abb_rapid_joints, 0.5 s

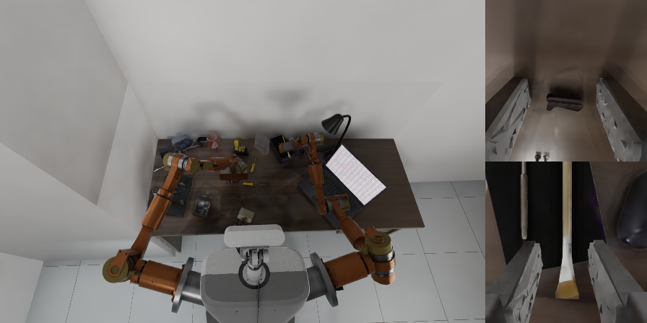R joints 160 -87 -79 -66 3 95 -3, 680 -262 125, 37 6 -93, 17 -98 1, 22. L joints -29 96 61 -62 -149 41 -51, 539 66 12, 0 0 -100, 0 -100 0, 31. Camera -98 27 1446, 47 -1 -88, -4 -100 -1
T_ROB_R: MoveAbsJ [160.0,-86.8,-78.9,-66.2,2.7,95.1,-2.8], vmax, fine, tool0;
T_ROB_R: g_MoveTo 21.6;
T_ROB_L: MoveAbsJ [-29.0,96.2,61.5,-62.3,-149.3,40.7,-50.6], vmax, fine, tool0;
T_ROB_L: g_MoveTo 31.3;

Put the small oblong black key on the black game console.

T_ROB_R: MoveAbsJ [159.6,-86.9,-78.9,-66.0,2.5,94.8,-2.5], vmax, fine, tool0;
T_ROB_R: g_MoveTo 22.1;
T_ROB_L: MoveAbsJ [-28.7,95.9,60.6,-62.2,-148.0,40.9,-51.7], vmax, fine, tool0;
T_ROB_L: g_MoveTo 20.1;
